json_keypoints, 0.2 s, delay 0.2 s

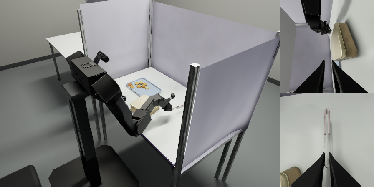R 546 -165 53, 64 -13 -75, -21 -98 -1, 12. L 292 94 110, 80 -59 -8, -7 3 -100, 18. Camera -396 -1059 1075, 49 67 -56, 81 -59 0
{"right": {"points": [468.9, -150.1, 143.2, 549.6, -149.6, 52.9, 542.8, -181.3, 52.5]}, "left": {"points": [195.6, 165.8, 119.0, 290.3, 95.1, 90.6, 293.1, 93.9, 128.6]}}

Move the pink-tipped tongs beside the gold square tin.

{"right": {"points": [407.7, -153.1, 142.9, 488.8, -152.5, 53.9, 486.4, -172.4, 53.8]}, "left": {"points": [195.5, 165.7, 118.8, 290.2, 95.0, 90.6, 292.9, 93.7, 128.2]}}
